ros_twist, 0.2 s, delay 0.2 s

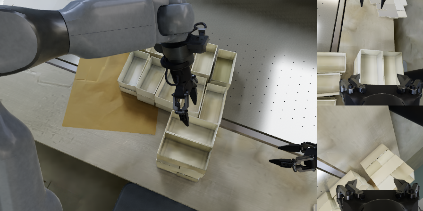R 432 -240 208, -7 78 -62, -77 35 53, 89. L 424 33 287, -27 -39 -88, -95 -3 31, 89. Camera 115 7 967, 39 16 -90, 38 -92 0

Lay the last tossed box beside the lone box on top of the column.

right_twist: {linear: {x: 0.000, y: 0.000, z: 0.000}, angular: {x: 0.00, y: 0.00, z: 0.00}}
right_gripper: {position: 0.089}
left_twist: {linear: {x: -0.003, y: -0.002, z: -0.001}, angular: {x: 0.00, y: 0.00, z: 0.00}}
left_gripper: {position: 0.089}
